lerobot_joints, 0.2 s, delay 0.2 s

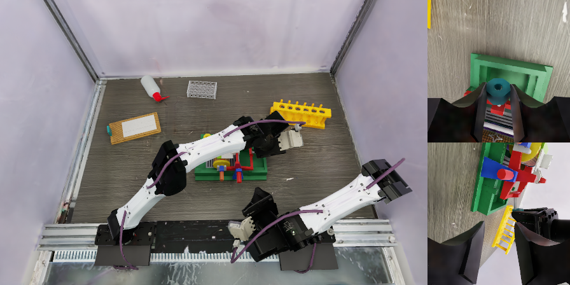R joints 112 54 26 -51 59 -13, 97 -149 123, 75 43 -51, 44 26 86, 40. L joints -63 139 131 -50 -2 26, 277 -195 108, 27 -46 -85, -96 -9 -25, 30. Camera -171 -29 950, 50 2 -87, -1 -100 -3
{"right_j1.pos": 112.3, "right_j2.pos": 54.3, "right_j3.pos": 26.4, "right_j4.pos": -51.3, "right_j5.pos": 59.1, "right_j6.pos": -13.2, "right_grip.pos": 46, "left_j1.pos": -62.8, "left_j2.pos": 138.6, "left_j3.pos": 131.0, "left_j4.pos": -50.3, "left_j5.pos": -1.7, "left_j6.pos": 25.6, "left_grip.pos": 34}

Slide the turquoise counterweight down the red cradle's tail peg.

{"right_j1.pos": 112.3, "right_j2.pos": 54.3, "right_j3.pos": 26.4, "right_j4.pos": -51.3, "right_j5.pos": 59.1, "right_j6.pos": -13.2, "right_grip.pos": 46, "left_j1.pos": -62.5, "left_j2.pos": 137.3, "left_j3.pos": 127.6, "left_j4.pos": -47.4, "left_j5.pos": -0.8, "left_j6.pos": 25.8, "left_grip.pos": 18}
